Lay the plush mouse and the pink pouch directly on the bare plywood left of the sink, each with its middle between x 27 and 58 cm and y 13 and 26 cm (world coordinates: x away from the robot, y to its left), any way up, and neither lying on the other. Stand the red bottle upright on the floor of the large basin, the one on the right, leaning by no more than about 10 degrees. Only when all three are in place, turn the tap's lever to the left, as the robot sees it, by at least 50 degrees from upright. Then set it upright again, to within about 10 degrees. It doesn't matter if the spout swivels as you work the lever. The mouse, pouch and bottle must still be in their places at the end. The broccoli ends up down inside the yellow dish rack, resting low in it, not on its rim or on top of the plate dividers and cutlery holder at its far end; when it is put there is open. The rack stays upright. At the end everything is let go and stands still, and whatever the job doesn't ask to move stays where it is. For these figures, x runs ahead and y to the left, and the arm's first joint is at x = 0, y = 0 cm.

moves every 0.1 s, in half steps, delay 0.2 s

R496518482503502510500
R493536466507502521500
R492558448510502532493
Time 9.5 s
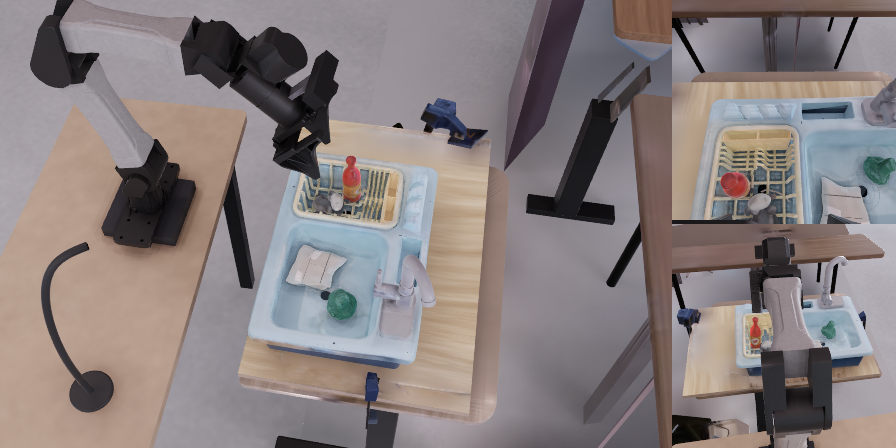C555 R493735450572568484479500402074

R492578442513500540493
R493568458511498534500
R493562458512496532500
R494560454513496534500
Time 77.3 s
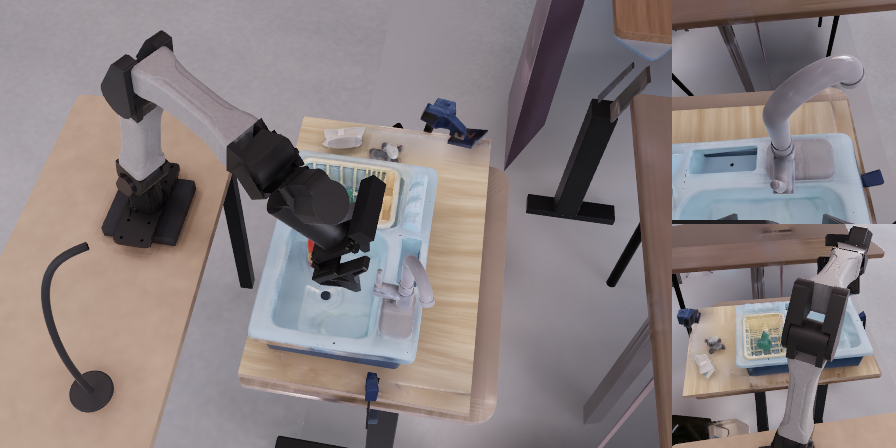C555 R507743403572569490478508403068

R487452506491496492500
R492464507492496494500
R492468507492496494500
R492468507492496494500
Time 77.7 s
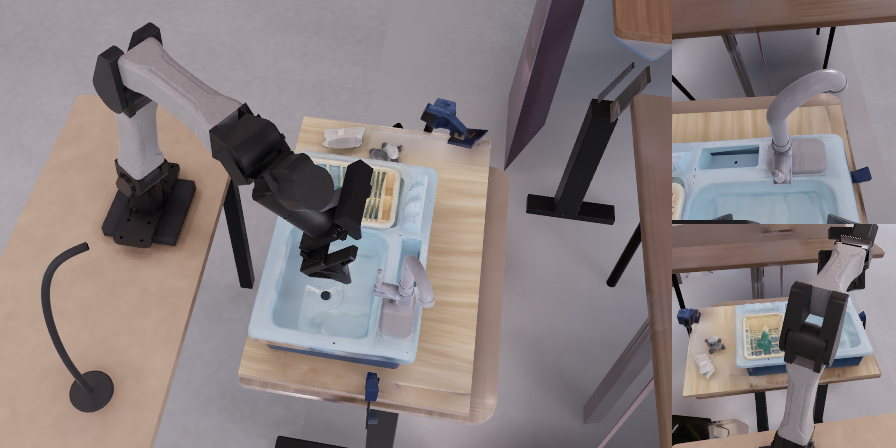C555 R505737403573567489478508403074

R492468507492496494500
R492472507492498496500
R493482504
R496496501
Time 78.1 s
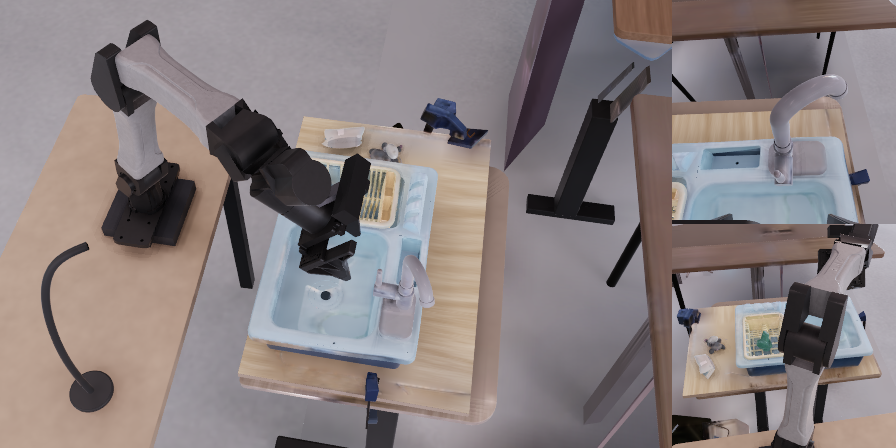C555 R504734403574566488480506402074

R500506500
R500508500
R500508500
R499508498
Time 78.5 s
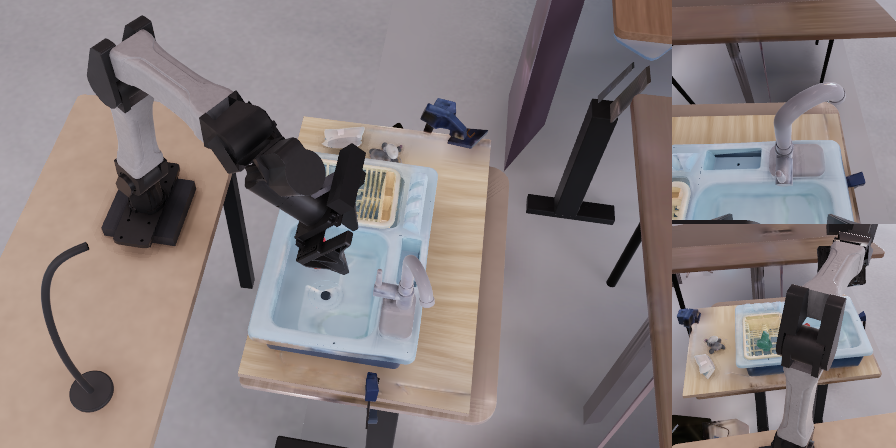C555 R504732404575565488480504402074

R500508500
R502508499
R500508500
R500508500
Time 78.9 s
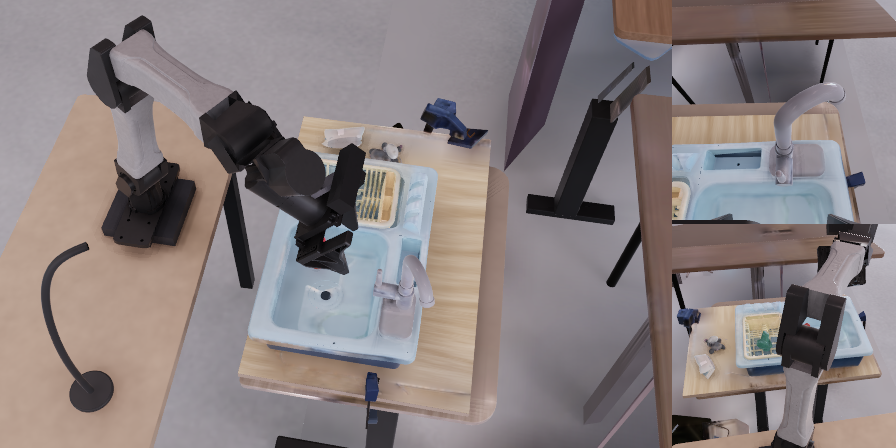C555 R504732404575565488480504402074

R500508500
R500506500
R500506500
R500506500
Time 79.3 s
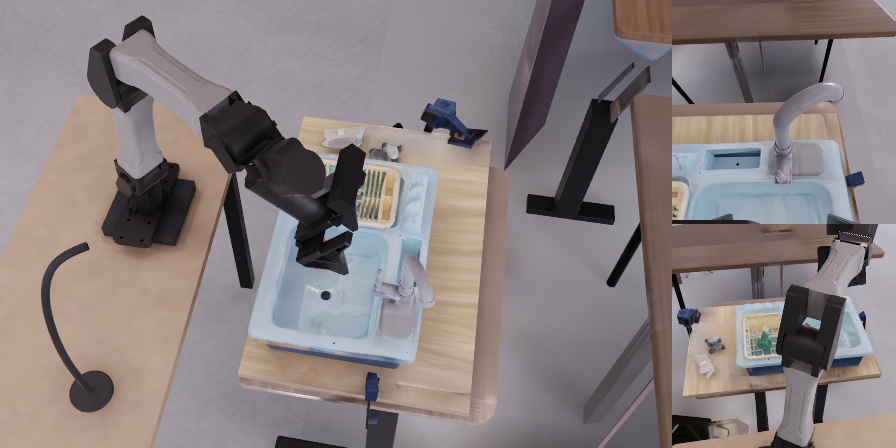C555 R503732404575565487480504402074

R500506500
R500506500
R500506500
R500506500
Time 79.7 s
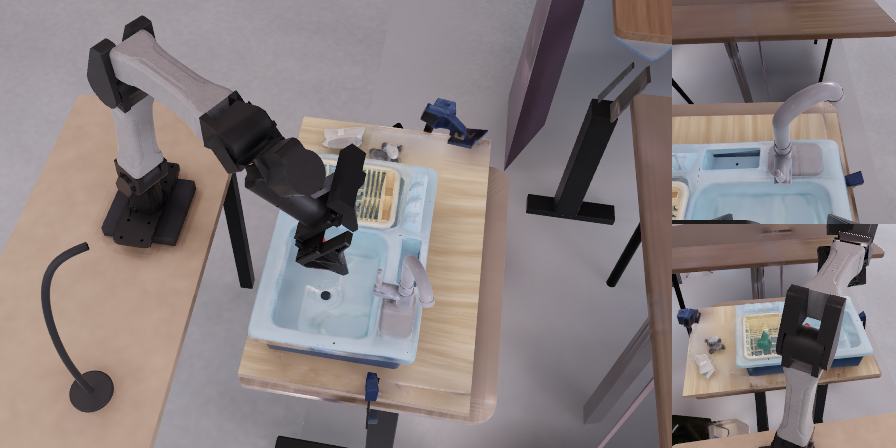C555 R503732404575565487480504402074

R500506500
R500506500
R500506500
done
